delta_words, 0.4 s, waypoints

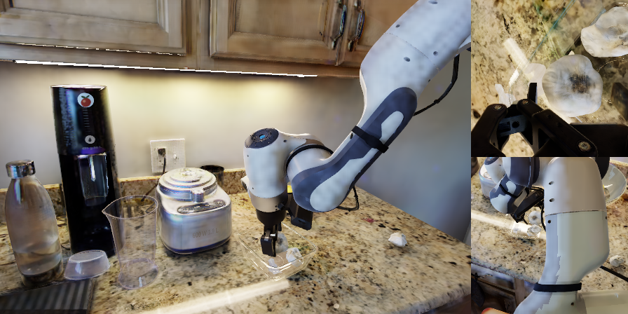R 129 434 613, 22 92 32, -29 38 -88, 77. Camera 465, 1 30 95, 100 -5 0

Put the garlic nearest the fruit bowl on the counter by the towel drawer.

R near 2 tipaway 0 open 1
